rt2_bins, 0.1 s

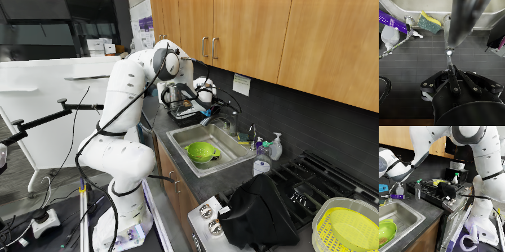R 721 362 380, 87 -3 -48, 4 100 1, 9. Camera 3 -517 834, 39 79 -48, 88 -47 -5

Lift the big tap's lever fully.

0 130 128 129 128 128 128 229
